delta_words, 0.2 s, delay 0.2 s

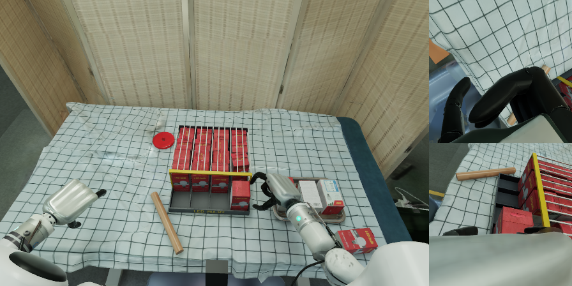R 138 687 395, -79 61 10, -5 -22 97, 64, tips -14 85 129, -26 141 140, -30 84 91, -39 83 66, -55 82 58. L -341 659 329, 7 98 21, 50 -22 84, 86, tips 2 73 139, 14 149 148, 20 81 84, 34 84 73, 49 86 63. Camera 827, 1 75 66, 100 -2 0

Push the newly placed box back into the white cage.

R right 12 down 11 near 42 tipaway 6 ccw 6 tipright 16 open 17t499497502i500504500r500500500 L right 0 open 3t500500500i500499500
